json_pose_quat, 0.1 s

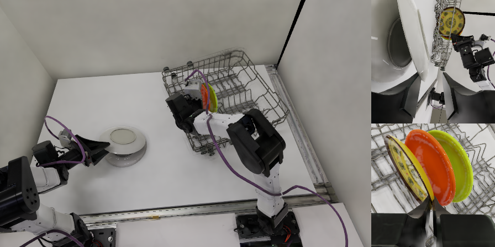R 458 -132 104, 83 -42 -37, -34 -91 25, 3. L 305 248 99, 68 -68 -26, 17 -20 96, 38. Camera -118 -34 846, 56 -3 -83, -8 -100 -2
{"right": {"position": [0.458, -0.132, 0.104], "rotation": [0.202, 0.824, -0.079, 0.524], "gripper": 0.003}, "left": {"position": [0.305, 0.248, 0.099], "rotation": [0.558, 0.737, 0.296, 0.239], "gripper": 0.038}}

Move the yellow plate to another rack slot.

{"right": {"position": [0.458, -0.131, 0.119], "rotation": [0.204, 0.824, -0.078, 0.523], "gripper": 0.000}, "left": {"position": [0.294, 0.254, 0.056], "rotation": [0.493, 0.779, 0.333, 0.199], "gripper": 0.040}}
